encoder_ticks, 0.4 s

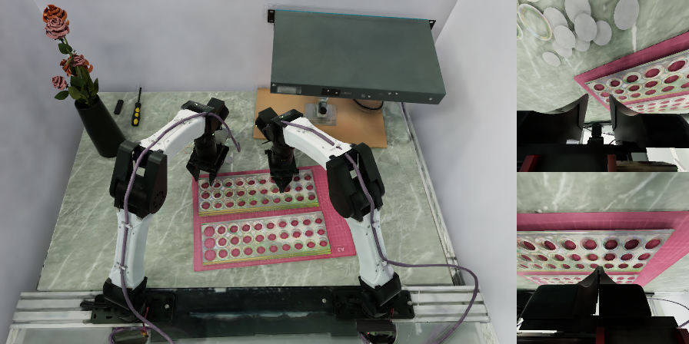R joints 31 129 105 -67 0 26, 332 -86 38, -1 -1 -100, 9 -100 1, 0. L joints -24 128 106 -69 0 -4, 361 142 43, 0 0 -100, -34 -94 0, 42. Camera -170 6 949, 52 -2 -85, -2 -100 1
2405,3511,3242,1280,2045,2342,0,1775,3505,3255,1265,2047,2001,42

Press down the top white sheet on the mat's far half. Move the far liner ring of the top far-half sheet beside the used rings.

2406,3519,3203,1324,2044,2341,0,1775,3534,3241,1296,2047,2001,43
